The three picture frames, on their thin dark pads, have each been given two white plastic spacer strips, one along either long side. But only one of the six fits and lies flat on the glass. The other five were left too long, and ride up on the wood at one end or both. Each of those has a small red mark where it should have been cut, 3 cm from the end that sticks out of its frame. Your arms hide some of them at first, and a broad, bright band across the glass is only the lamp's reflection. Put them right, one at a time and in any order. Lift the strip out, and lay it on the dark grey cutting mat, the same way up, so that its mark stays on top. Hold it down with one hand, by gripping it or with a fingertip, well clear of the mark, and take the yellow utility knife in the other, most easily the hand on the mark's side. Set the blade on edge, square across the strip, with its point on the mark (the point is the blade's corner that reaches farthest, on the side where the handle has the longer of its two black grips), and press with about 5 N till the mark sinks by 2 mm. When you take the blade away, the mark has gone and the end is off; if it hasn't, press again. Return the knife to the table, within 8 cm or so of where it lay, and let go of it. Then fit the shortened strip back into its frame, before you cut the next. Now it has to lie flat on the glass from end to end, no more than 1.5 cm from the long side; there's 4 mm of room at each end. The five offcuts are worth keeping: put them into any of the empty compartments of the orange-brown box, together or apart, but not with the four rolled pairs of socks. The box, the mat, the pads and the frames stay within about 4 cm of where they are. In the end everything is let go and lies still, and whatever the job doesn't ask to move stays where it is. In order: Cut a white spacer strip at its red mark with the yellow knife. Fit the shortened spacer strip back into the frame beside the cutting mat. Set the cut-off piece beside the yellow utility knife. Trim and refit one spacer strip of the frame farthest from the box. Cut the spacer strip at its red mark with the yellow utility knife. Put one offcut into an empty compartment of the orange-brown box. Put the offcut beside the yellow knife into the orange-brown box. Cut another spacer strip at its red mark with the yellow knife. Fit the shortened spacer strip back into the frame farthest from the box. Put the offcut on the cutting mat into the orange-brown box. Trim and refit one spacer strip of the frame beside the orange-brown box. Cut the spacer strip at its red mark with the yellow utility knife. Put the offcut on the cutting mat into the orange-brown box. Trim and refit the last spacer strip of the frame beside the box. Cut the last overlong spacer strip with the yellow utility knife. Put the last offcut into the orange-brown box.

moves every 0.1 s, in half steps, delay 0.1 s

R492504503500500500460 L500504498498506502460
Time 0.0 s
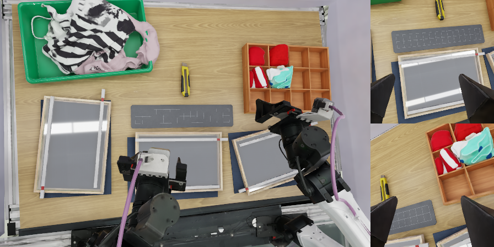C579 R596670278505545589594528481095 L512660242521555581597480488094

R485508507498498498460 L500508496496512504460
R467518516498496496464 L501516488489530507460
R448522525498496494492 L499524484483542513471
R419524539501492490495 L500536474477564520475
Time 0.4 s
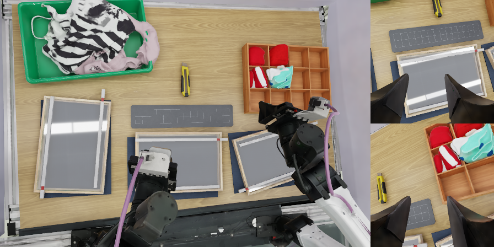C579 R594674278505549587595526481052 L512662242525558578597480483046

R402516553503492490500 L506542466470582526487
R391514565507492488500 L511542461470598530500
R389518569507492486500 L515532457472608532500
R387522568507492484500 L515530451476614534500
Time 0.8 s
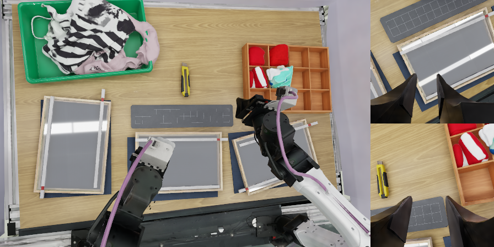C579 R579683284501553584597519487050 L510670239537573557590488457027

R387524568507492482500 L512532449479616537500
R387524568507492482500 L506534448483614539500
R387526564507492480500 L498536448487610541500
R394530559505492480500 L496538448493604540500
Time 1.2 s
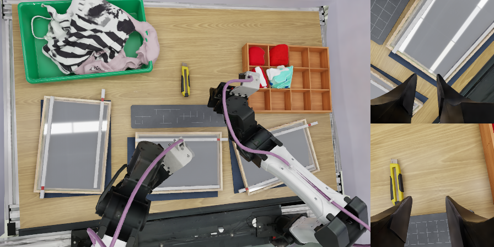C579 R560691294499554584599512494050 L510677234542587525560494420027

R400536551503494480500 L495540450495600540500
R419540543503496482500 L493542457500584534500
R433540536503498484500 L488548467502568530500
R458536523503500486500 L486550475502548522500
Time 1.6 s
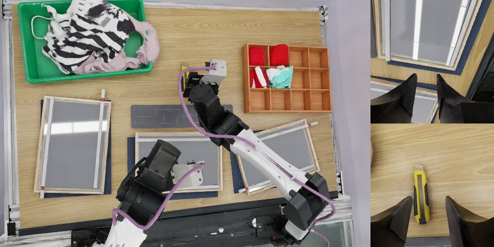C579 R543700302498554584600506499050 L511684228533594506519499402027

R473526516503502490500 L484552477499532518500
R487512509505502492500 L489538489501520510500
R493500508504502494500 L496524498502512504500
R495490508506502496500 L500514502502508502500
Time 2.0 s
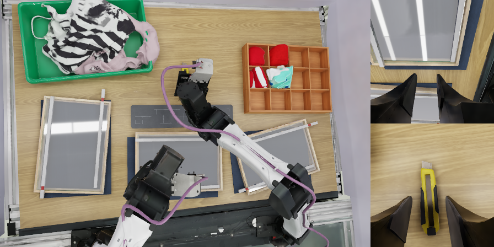C579 R539707304499555583600502500050 L509691224526597501504500400027

R493486508506502496500 L502508500
R493486508506502496500 L500506498
R493484508506502496500 L498506494
R493484508506502496500 L499506492
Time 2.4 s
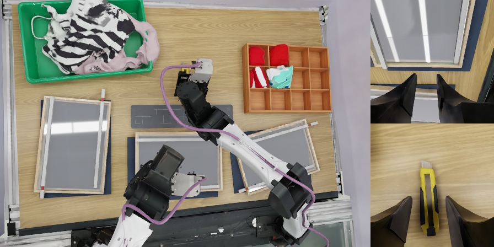C579 R539707304499555583600502500050 L509691225526596503503502400027

R496484506506502496500 L499506492
R496486504506502498500 L499504492
R498492502 L498502494
R500496502 L496502496
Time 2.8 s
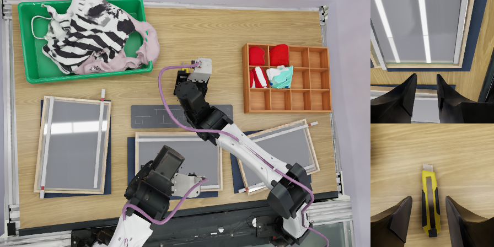C579 R539706304500554584600501499050 L509692225526597502501502400027

R500496502 L496502496
R500496504 L498500496
R498496502
R498498502
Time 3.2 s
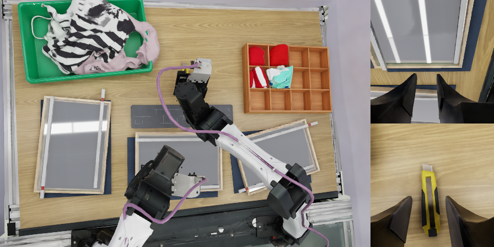C579 R539706304501553585600500499050 L509692225526597502501502400027

hold
hold
hold
hold
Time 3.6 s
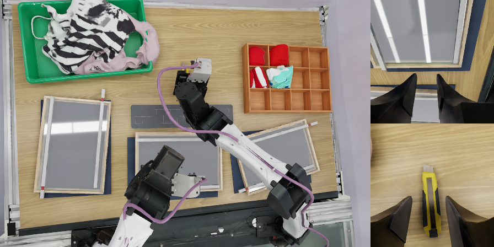C579 R539705304501552585600501499050 L509692225526597501501501400027

hold
R500506496500496500500
R498512494500494500500
R499514492500492500500
R501516490498494498500
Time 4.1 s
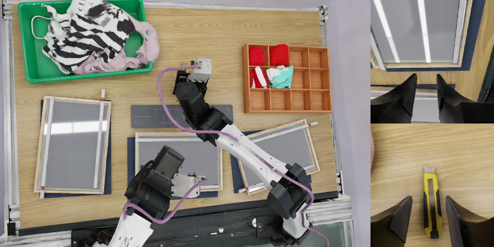C579 R538706305500551586600501499050 L509692225526597501501501400027

R499514492498494500500
R496512494
R496520494496494500500
R499526492496494500500
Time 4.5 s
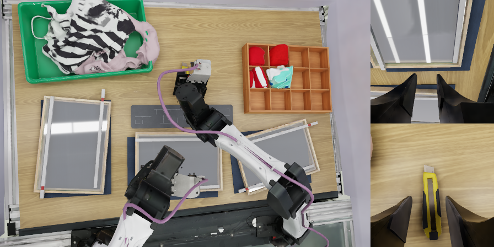C579 R538706305499551586600501500050 L509692225526597501501501400027

R501532490494496498500
R501536490494496498500
R503540488494496498500
R503540488492496497500
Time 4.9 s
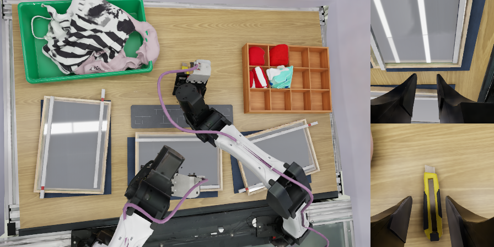C579 R538707305499550586600502500050 L509692225526597501501501400027

R503536488492496497500
R501530490494496498500
R501526490494496498500
R501522490494496498500
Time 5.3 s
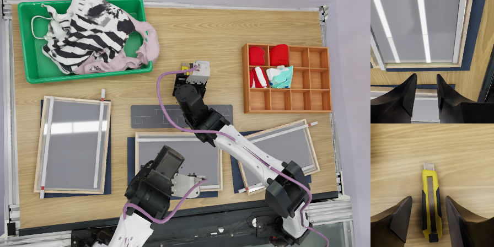C579 R538709305499551586600501500050 L509692225526597501501501400027

R501524490494496498500
R501524490494496498500
R503524490494496498500
R503520492494496498500
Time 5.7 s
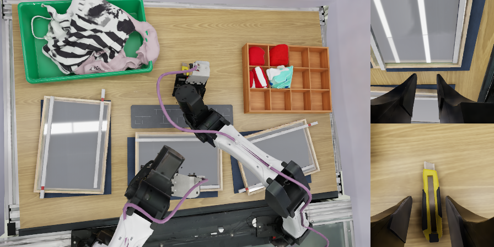C579 R538710304499551586600501501050 L509692225526597501501501400027

R500510494
R500504498
R500504498
R500504498
